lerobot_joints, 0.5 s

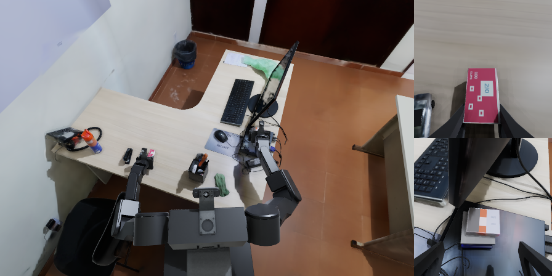R joints -35 32 31 -76 -40 -23 42, 616 -334 113, 80 -8 -59, -10 -100 0, 77. L joints 14 -31 -9 75 32 -13 -31, 525 338 20, 81 -20 -56, -23 -97 1, 31. Camera -189 3 1321, 54 -2 -84, -4 -100 -1
{"right_j1.pos": -35.0, "right_j2.pos": 32.2, "right_j3.pos": 30.9, "right_j4.pos": -76.2, "right_j5.pos": -39.7, "right_j6.pos": -23.0, "right_j7.pos": 42.4, "right_grip.pos": 77, "left_j1.pos": 14.2, "left_j2.pos": -30.8, "left_j3.pos": -9.4, "left_j4.pos": 75.4, "left_j5.pos": 31.6, "left_j6.pos": -13.4, "left_j7.pos": -30.5, "left_grip.pos": 31}

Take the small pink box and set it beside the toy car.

{"right_j1.pos": -35.3, "right_j2.pos": 31.7, "right_j3.pos": 30.8, "right_j4.pos": -75.4, "right_j5.pos": -39.7, "right_j6.pos": -23.0, "right_j7.pos": 42.5, "right_grip.pos": 78, "left_j1.pos": 14.1, "left_j2.pos": -30.7, "left_j3.pos": -9.9, "left_j4.pos": 74.5, "left_j5.pos": 31.2, "left_j6.pos": -14.0, "left_j7.pos": -30.5, "left_grip.pos": 26}
